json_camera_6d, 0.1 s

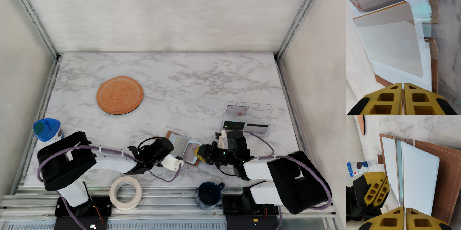R 94 152 970, -83 -3 56, 42 63 66, 0. L -24 134 995, 35 -14 93, -42 86 28, 0. Camera 944, 1 -51 -86
{"right": {"position": [0.094, 0.152, 0.970], "rotation": [0.367, -0.779, 0.508, 0.421, 0.626, 0.656], "gripper": 0.000}, "left": {"position": [-0.024, 0.134, 0.995], "rotation": [0.837, 0.491, -0.241, -0.423, 0.860, 0.284], "gripper": 0.000}}

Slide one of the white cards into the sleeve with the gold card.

{"right": {"position": [0.092, 0.140, 0.965], "rotation": [0.375, -0.794, 0.478, 0.404, 0.604, 0.687], "gripper": 0.000}, "left": {"position": [-0.026, 0.142, 1.000], "rotation": [0.832, 0.499, -0.244, -0.441, 0.860, 0.256], "gripper": 0.000}}
